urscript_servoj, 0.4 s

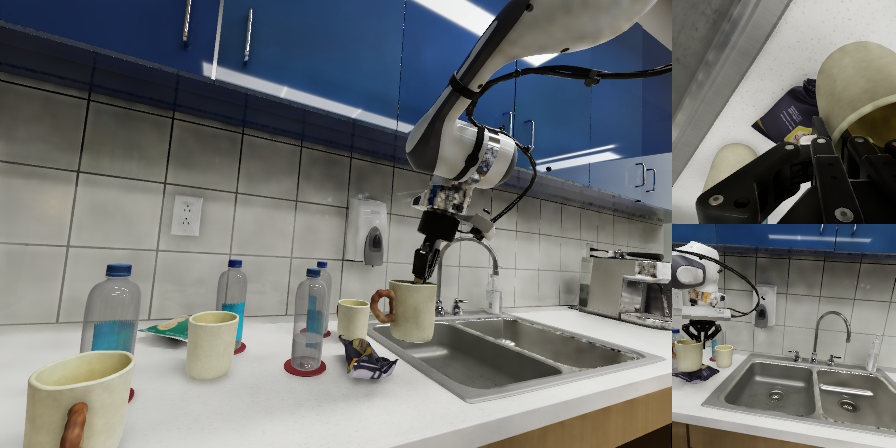R joints -49 -18 51 -142 34 136 -60, 488 43 184, 17 18 -97, -58 81 5, 9. Camera 32 441 271, 91 -40 6, -40 -91 8
servoj([-0.8609, -0.3068, 0.8825, -2.4817, 0.5999, 2.3690, -1.0542])
rq_move(230)

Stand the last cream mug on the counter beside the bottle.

servoj([-0.8410, -0.3972, 1.1721, -2.4384, 0.5959, 2.4372, -0.5238])
rq_move(255)
